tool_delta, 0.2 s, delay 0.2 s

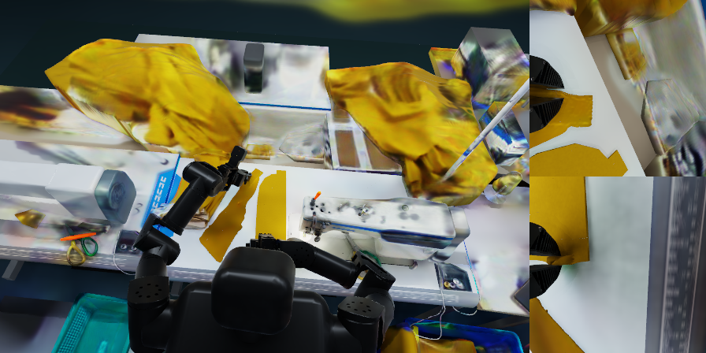R -11 1141 454, -14 87 47, -99 -15 -3, 9. L -56 1143 767, 38 74 55, 83 0 -56, 10. Camera 1165, 2 83 55, 100 -2 0

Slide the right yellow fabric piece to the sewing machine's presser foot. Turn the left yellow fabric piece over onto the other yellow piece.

R501499501501500500491 L499499500500500500490
